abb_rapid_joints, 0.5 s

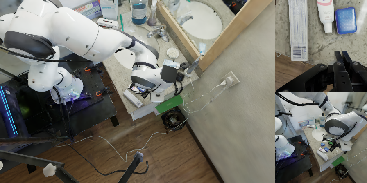R joints -30 14 -8 -123 6 125 30, 418 -302 97, -11 17 -98, 95 31 -6, 6. Camera 240 -510 957, 14 26 -95, 88 -47 0
MoveAbsJ [-29.7,13.6,-7.9,-122.6,5.9,125.4,29.8], vmax, fine, tool0;
g_MoveTo 6.2;

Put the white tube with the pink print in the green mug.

MoveAbsJ [-32.8,18.0,-7.6,-118.2,10.3,119.4,18.8], vmax, fine, tool0;
g_MoveTo 6.4;
